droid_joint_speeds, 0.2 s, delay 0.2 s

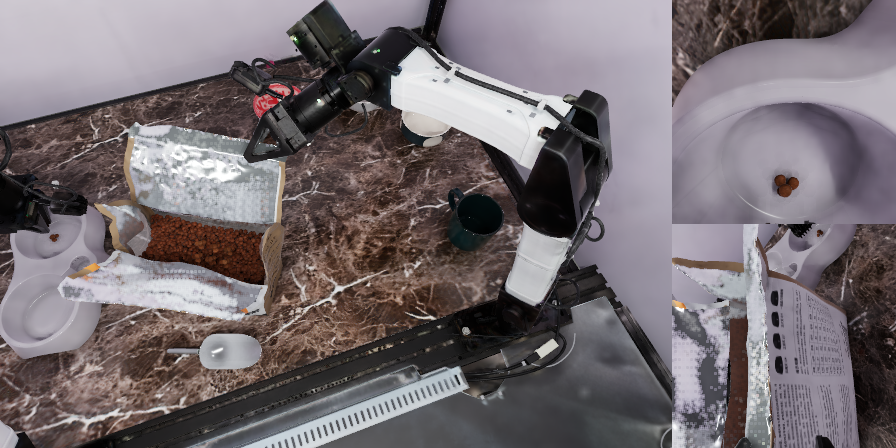R joints 36 105 96 -42 -47 9, 321 -47 260, -4 85 -52, 65 -38 -66, 31. L joints -4 128 109 -71 2 99, 431 363 66, -2 -4 -100, -97 23 1, 17. Camera -72 -34 790, 41 -15 -90, -32 -95 1

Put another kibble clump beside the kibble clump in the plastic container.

[0.00, 0.00, 0.00, 0.00, 0.00, 0.00, 0.67, 0.00, 0.00, -0.01, 0.01, 0.00, 0.00, 0.84]
